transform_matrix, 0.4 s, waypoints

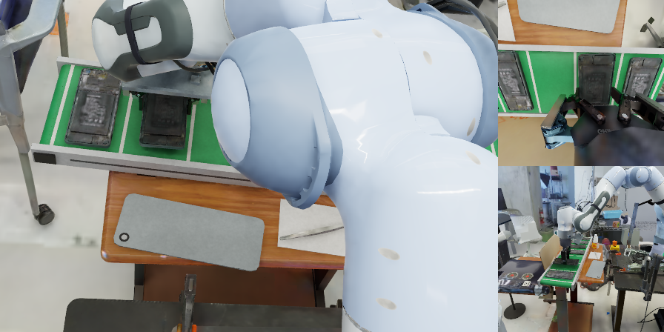R 662 156 74, 0 0 -100, 9 100 0, 75. Camera 1 200 893, 54 -18 -82, -9 -98 15
matrix: -0.996 0.086 0.000 0.662 0.086 0.996 -0.001 0.156 -0.001 -0.001 -1.000 0.074; gripper: 0.075

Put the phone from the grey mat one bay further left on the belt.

matrix: -0.991 0.135 -0.005 0.668 0.136 0.991 -0.003 0.163 0.004 -0.003 -1.000 0.050; gripper: 0.062
